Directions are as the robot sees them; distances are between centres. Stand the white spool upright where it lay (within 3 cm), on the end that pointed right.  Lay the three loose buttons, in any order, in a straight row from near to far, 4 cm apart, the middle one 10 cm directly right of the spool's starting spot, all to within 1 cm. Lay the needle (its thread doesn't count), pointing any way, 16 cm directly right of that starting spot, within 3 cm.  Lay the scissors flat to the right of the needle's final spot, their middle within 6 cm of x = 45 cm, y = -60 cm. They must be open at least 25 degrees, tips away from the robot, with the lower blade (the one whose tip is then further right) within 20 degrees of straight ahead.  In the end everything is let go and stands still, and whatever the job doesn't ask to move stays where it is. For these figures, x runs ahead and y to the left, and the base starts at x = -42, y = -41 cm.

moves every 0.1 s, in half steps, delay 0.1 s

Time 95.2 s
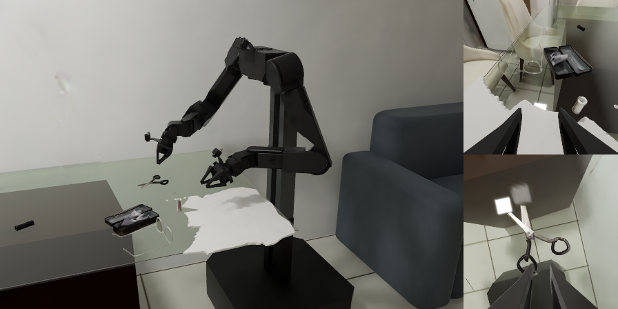C520 R415677710458591494487500599018e457629780 L473666625421536450447500585041e581644628

hold
hold
hold
hold
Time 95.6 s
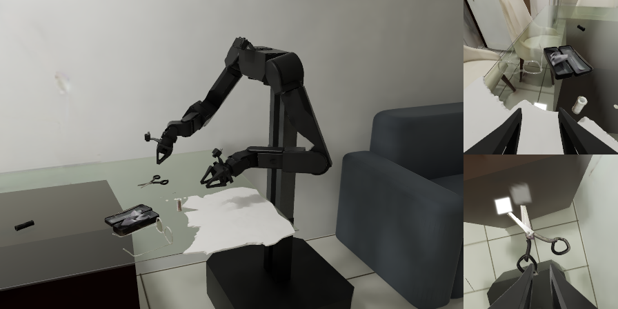C520 R415677710458591494487500599018e457629780 L473666625421536450447500585041e581644628

done
